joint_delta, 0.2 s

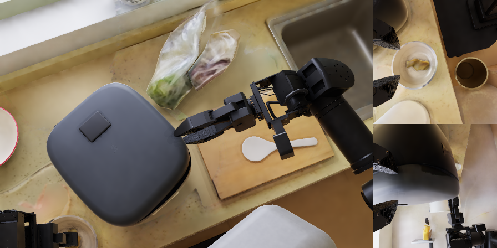R joints -23 -31 17 -83 23 -73 47, 391 -31 211, 5 97 -25, 13 24 96, 48. L joints -48 78 -51 -119 -18 -65 -83, 286 300 153, 0 0 -100, 26 97 0, 47. Camera 161 51 1060, 28 -12 -95, -38 -93 0

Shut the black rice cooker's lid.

R500486496509490487497499 L500500500500500500500499
